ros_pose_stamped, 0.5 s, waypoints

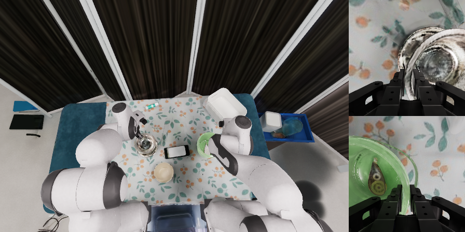R 350 -274 151, -1 3 -100, -4 -100 -3, 10. L 429 219 98, -12 -11 -99, -71 -68 16, 11. Camera 70 15 1187, 41 -2 -91, -4 -100 0
right_pose: {position: {x: 0.3496, y: -0.2740, z: 0.1508}, orientation: {x: -1.000, y: 0.021, z: 0.005, w: 0.016}}
right_gripper: {position: 0.0101}
left_pose: {position: {x: 0.4288, y: 0.2186, z: 0.0983}, orientation: {x: 0.917, y: -0.392, z: -0.032, w: 0.076}}
left_gripper: {position: 0.0110}

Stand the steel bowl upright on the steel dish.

right_pose: {position: {x: 0.3410, y: -0.2759, z: 0.1510}, orientation: {x: -1.000, y: 0.021, z: 0.002, w: 0.015}}
right_gripper: {position: 0.0002}
left_pose: {position: {x: 0.4279, y: 0.2185, z: 0.0981}, orientation: {x: 0.916, y: -0.392, z: -0.033, w: 0.077}}
left_gripper: {position: 0.0002}
